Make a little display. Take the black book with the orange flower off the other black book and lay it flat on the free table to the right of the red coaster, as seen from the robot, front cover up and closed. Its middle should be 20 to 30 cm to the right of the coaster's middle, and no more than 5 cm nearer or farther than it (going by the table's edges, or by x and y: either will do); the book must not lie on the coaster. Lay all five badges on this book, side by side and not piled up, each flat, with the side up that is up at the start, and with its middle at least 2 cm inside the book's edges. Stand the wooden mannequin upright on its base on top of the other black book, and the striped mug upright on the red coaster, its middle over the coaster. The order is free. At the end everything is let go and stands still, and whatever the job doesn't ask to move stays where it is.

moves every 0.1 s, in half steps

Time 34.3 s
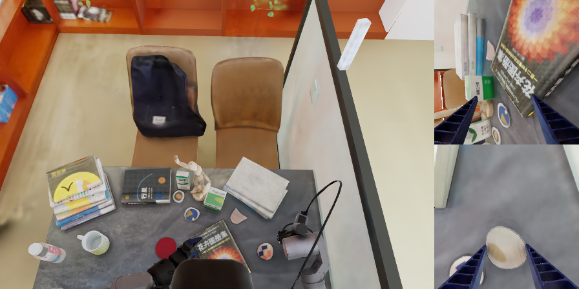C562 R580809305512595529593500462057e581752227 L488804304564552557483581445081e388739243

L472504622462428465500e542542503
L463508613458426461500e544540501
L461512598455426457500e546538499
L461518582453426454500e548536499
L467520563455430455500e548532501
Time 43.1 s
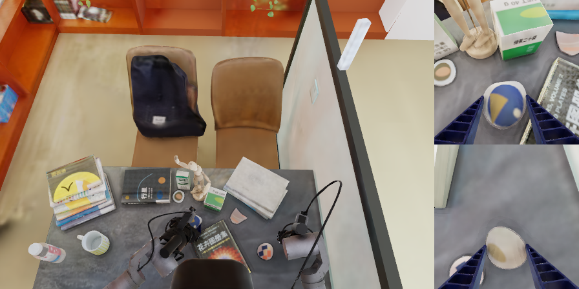C562 R580809305512595529593500462057e581752227 L484811322540570560582502443062e408754240

L565500334498530498490e477492421
L533496421498514496490e490496463
L508498485
hold
hold
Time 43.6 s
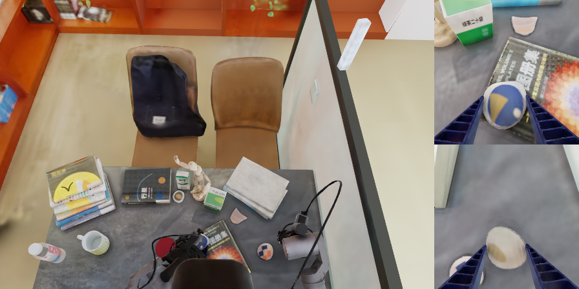C562 R580809305512595529593500462057e581752227 L490810307547569555576500436062e405753231

hold
L498504500
L500508500
L500510500
L500508498
L502506498
L502508498
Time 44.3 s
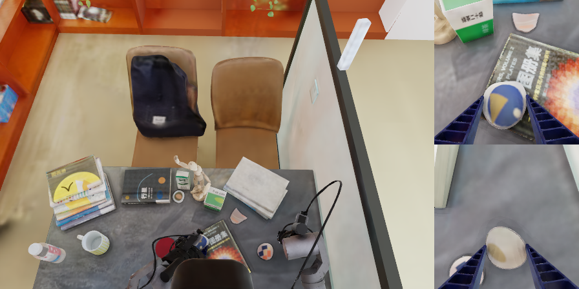C562 R580809305512595529593500462057e581752227 L490812307546569555577500436062e405753231

L504508500
L502508498
L504506498
L504506498
L504506500
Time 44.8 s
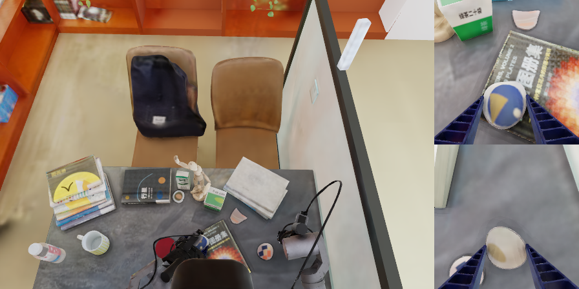C562 R580809305512595529593500462057e581752227 L490814307546569555577500436062e406754231

L502506500
hold
hold
hold
hold
L502500498500500500517
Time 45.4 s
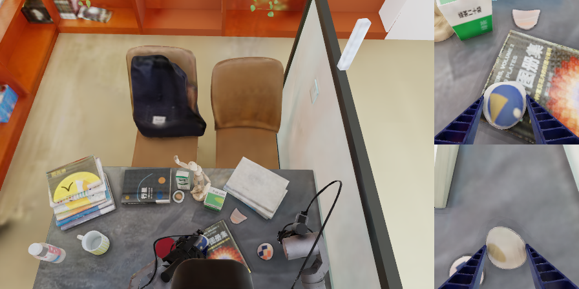C562 R580809305512595529593500462057e581752227 L490814307546569555576500436064e406754231

L502500498498500500517
L500500500498500500512
hold
hold
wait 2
L500488500
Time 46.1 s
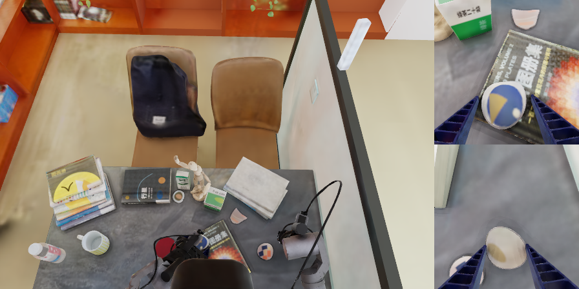C562 R580809305512595529593500462057e581752227 L490814307546570555576500436078e406754231

L500476500
L502466502
L502466502
L502468502
L502476502
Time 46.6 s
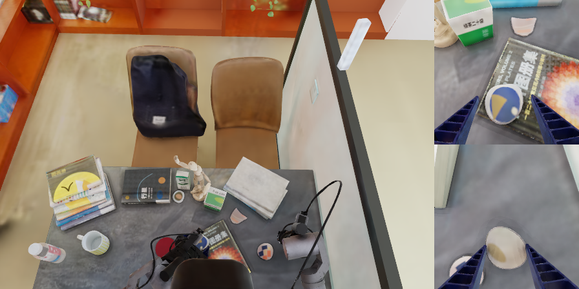C562 R580809305512595529593500462057e581752227 L490808307546570554576500436078e405753232

L502486502
L500494502
hold
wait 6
L497504510500496502500e506502503
L484512532500486504500e515508512
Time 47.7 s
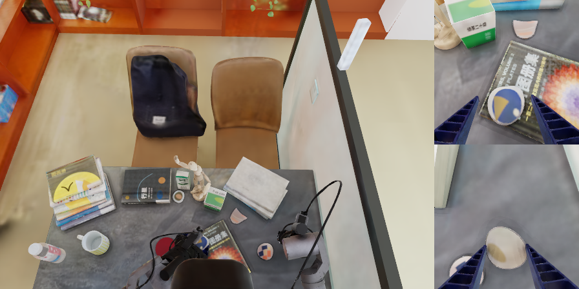C562 R580809305512595529593500462057e581752227 L490807308546570555577500436078e405753233

L467520565500472504500e526512523
L451524591499458506500e536516536
L440524606501448506500e547518548
L435516611504442504500e554516552
L432510607504438502500e560512557
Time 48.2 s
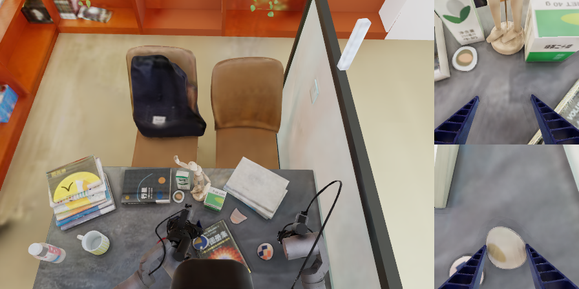C562 R580809305512595529593500462057e581752227 L475811334514570570597503478078e416757243

L437500598506438501500e562508557
L440492584506440499500e562502553
L450488567508446497500e557498549
L460486550508454499500e548496540
L472488533506466499500e539496529
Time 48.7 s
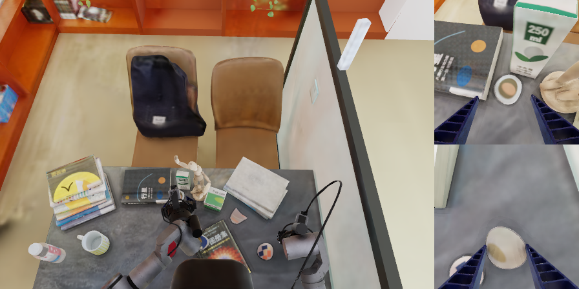C562 R580809305512595529593500462057e581752227 L461808352479565573596500527078e430757255

L486492519504480498500e522496517
L493500505502492500500e509498505
hold
hold
L502502498
L502502498
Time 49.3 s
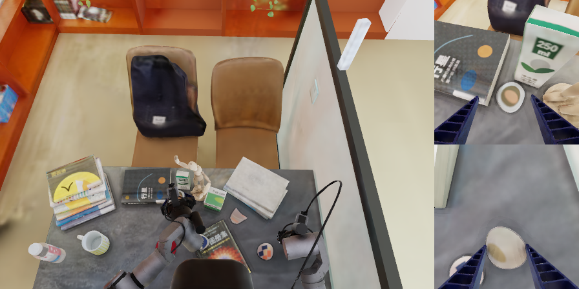C562 R580809305512595529593500462057e581752227 L460807354475564573595500533078e432757257

L500502498
hold
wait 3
L500500500500500500460
L500500500500500500460
L500500500500500500460
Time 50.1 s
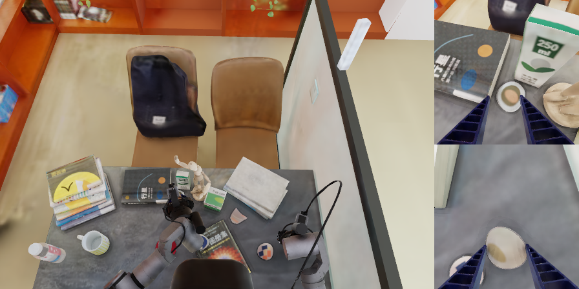C562 R580809305512595529593500462057e581752227 L460808354475564573595500533046e432757257

L500500500500500500465
L500500500500500500477
L500500500500500500491
hold
hold
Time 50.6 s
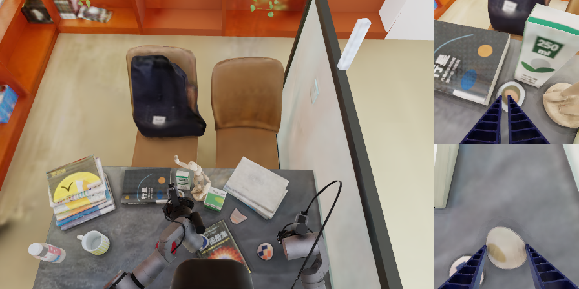C562 R580809305512595529593500462057e581752227 L460808354475564573595500533010e432757257

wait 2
L497508508
L494518515
L494516517
L494514517e484486532
L496516520e482482536
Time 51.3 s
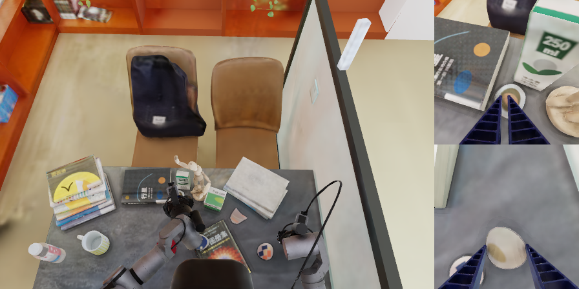C562 R580809305512595529593500462057e581752227 L460812356476565572594499533010e432756260

L489516523
L494516517
L492518517
L494518519e497486526
L494518521e497484530
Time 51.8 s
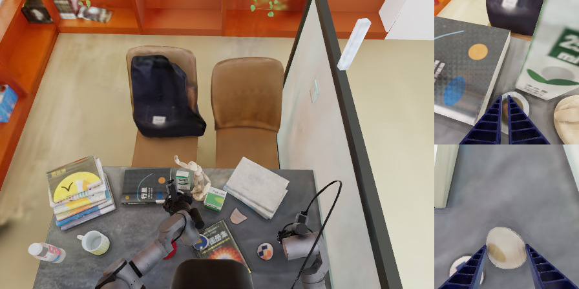C562 R580809305512595529593500462057e581752227 L458817361475564572594499533010e431753266

L492512521
L494510513
L497508510
L499508508
L497508508
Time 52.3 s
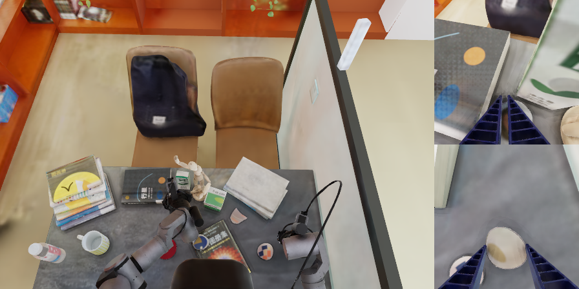C562 R580809305512595529593500462057e581752227 L457819364475564573595500532010e432751269

L502504496e494492513
L510500485e491494509
L515500477
L517502478
L512502483
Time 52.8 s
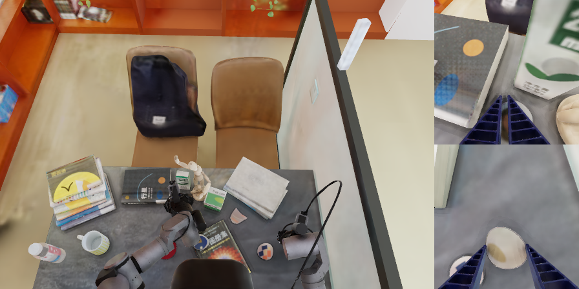C562 R580809305512595529593500462057e581752227 L459820361475564573594500533010e431751269

L514500483
L512500483
L512502483e493496505
L510502487e493494509
L509500489
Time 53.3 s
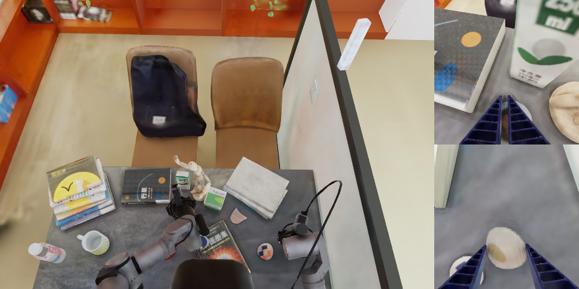C562 R580809305512595529593500462057e581752227 L462820357475564573594500533010e431751269

L507500489
L507502489
L507502489
L509502489
L507502491e495494508
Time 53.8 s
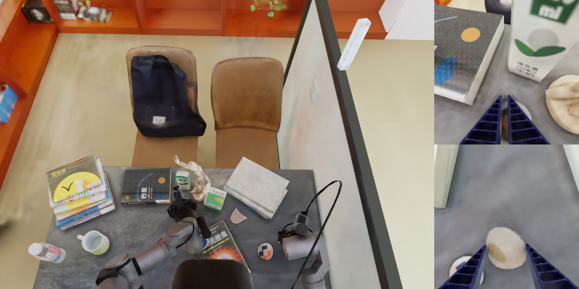C562 R580809305512595529593500462057e581752227 L463820355475564573594500533010e431751268

L505490494e488490513
L500476500
L499472506
L500484504
L500494502
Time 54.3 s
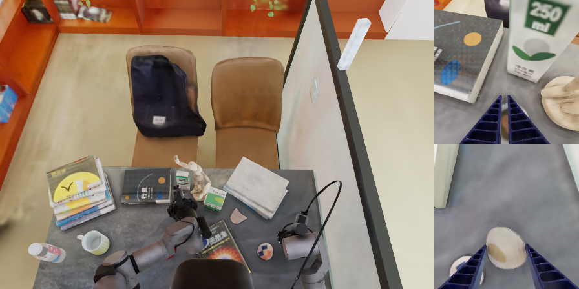C562 R580809305512595529593500462057e581752227 L464816355475564573595500533010e429750270

L500496502
L498498502
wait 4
L503494492498506500540
L508492485496512500540
L508496481496512500540
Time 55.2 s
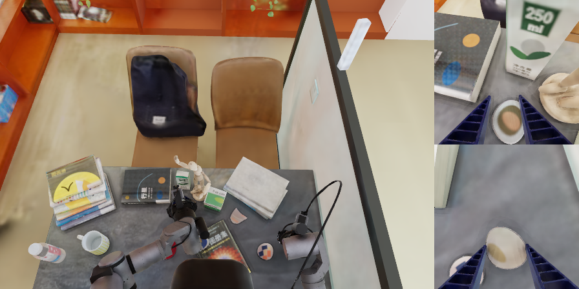C562 R580809305512595529593500462057e581752227 L464815353479565573596500528049e426750270

L508498481496512500528
L506496483498510500515
L506496485498510500505
L506500487498508500500
L503500488498506500500
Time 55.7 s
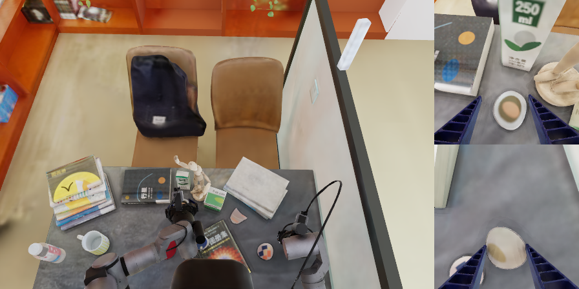C562 R580809305512595529593500462057e581752227 L465813350485567573598500520070e421749268

L506500487498506500500
L505498489498506500500
L503500488498506500500
L503500490498506500500
L503500490498506500500
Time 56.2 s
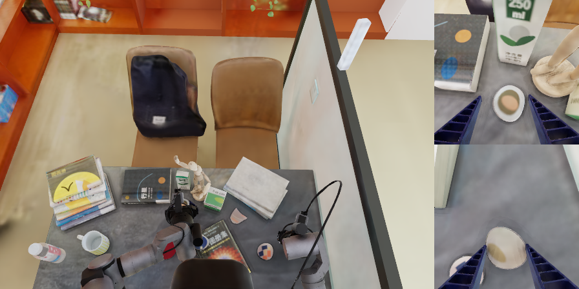C562 R580809305512595529593500462057e581752227 L466813348489568573599500515070e418749268

L503500492
L503502490498504500500
L503500490498506500500
L503500492
L503500490498504500500
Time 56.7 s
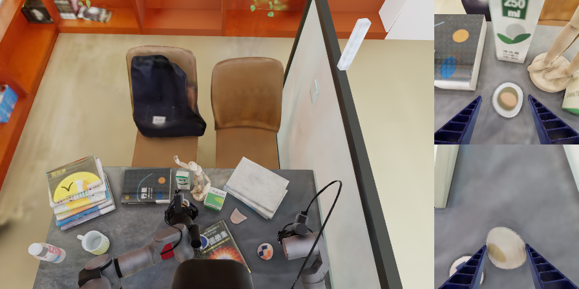C562 R580809305512595529593500462057e581752227 L467812346492568573599500511070e416748267

L503500490498506500500
L501500492
L503502490498504500500
L503502490498506500500
L501502494
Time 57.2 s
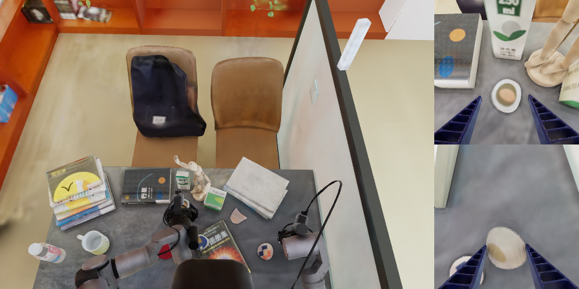C562 R580809305512595529593500462057e581752227 L468811345495569572600500507070e414748267

L500502496
L502502496
L500502496
hold
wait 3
L500506502
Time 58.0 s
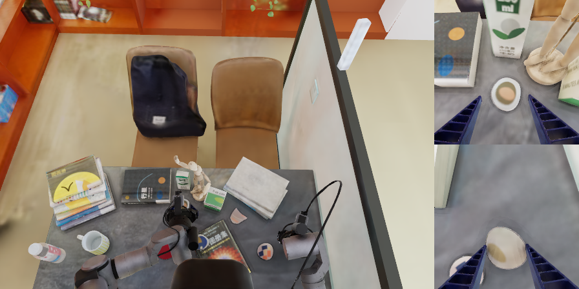C562 R580809305512595529593500462056e581752227 L468812344495569572600500506070e414748267

L500512504
L499514506
L501512506
L501512506
L501510506
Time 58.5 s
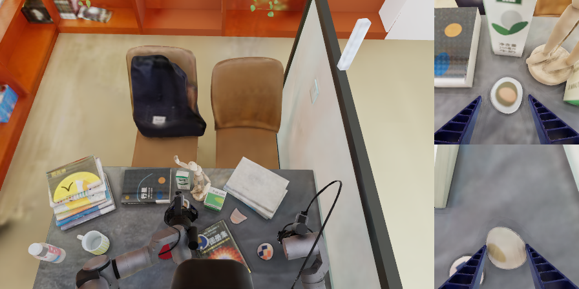C562 R580809305512595529593500462056e581752227 L467815345495569572600500506070e415748267

L501508506
L503506506
L504506504
L502504504
L502504504
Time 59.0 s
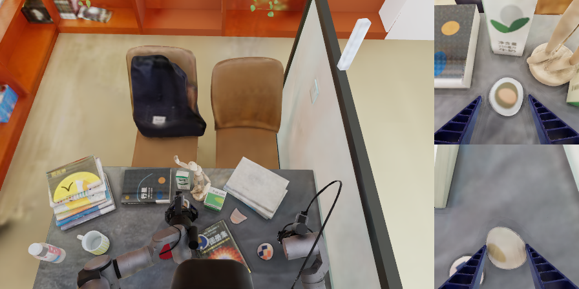C562 R580809305512595529593500462056e581752227 L467817346495569572600500506070e416749267

L501506506
L503506506
L502506504
L504504504
L502506504
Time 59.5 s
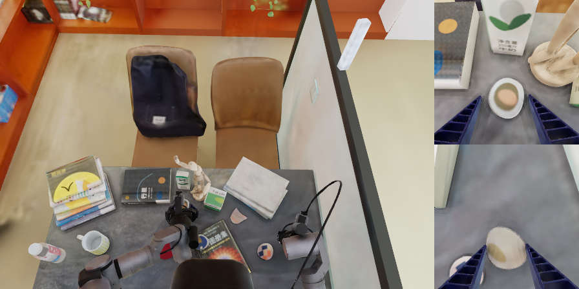C562 R580809305512595529593500462056e581752227 L467819347495569572600500506070e417749267

L502506504
L502506504
L504502504
L504500504
hold
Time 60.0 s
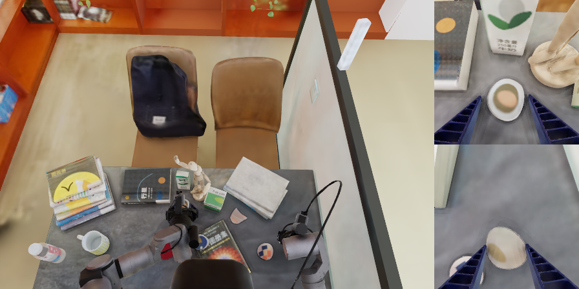C562 R580809305512595529593500462056e581752227 L468819347495569572600500506070e417749267

hold
hold
L502500500500500500469
L500500500500500500469
L500500500500498500481
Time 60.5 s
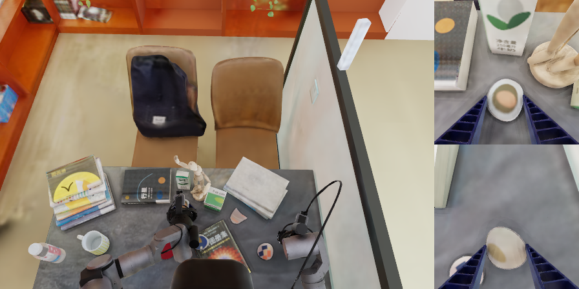C562 R580809305512595529593500462056e581752227 L468819347495569572600500506053e417749267

L500500500500498500486
L500500500500500500486
L498500500500500500486
L498488502
L498476500
L502468502
